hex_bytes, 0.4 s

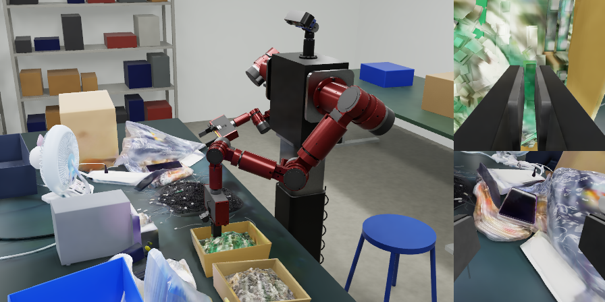R -106 748 2214, -87 39 -30, -42 -29 86, 78. L -35 820 1450, 0 100 0, -29 0 96, 7. Camera 884, 0 34 94, 100 0 0

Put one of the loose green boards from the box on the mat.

8008008008008008000158078047D2800800800F94
